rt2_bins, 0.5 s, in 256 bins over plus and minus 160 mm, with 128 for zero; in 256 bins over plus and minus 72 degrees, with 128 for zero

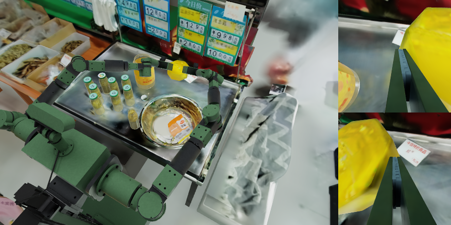R 828 -140 216, 55 56 -62, 49 -82 -31, 0. L 797 15 215, 73 -6 -69, 5 -99 14, 0. Camera -98 -491 1109, 52 28 -81, 48 -88 0

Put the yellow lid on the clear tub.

0 116 175 192 127 128 124 255 120 176 193 128 128 125 255
